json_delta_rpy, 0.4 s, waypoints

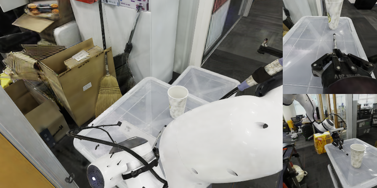R 607 71 36, 3 -78 -62, -100 -3 -1, 18. Camera 376 406 729, 45 -55 -70, -81 -59 -5

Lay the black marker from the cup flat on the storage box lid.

{"arm": {"position": {"x": -3.0, "y": 1.1, "z": -12.8}, "rotation": {"roll": 0.6, "pitch": 0.6, "yaw": -0.2}, "grip": 0.00}}
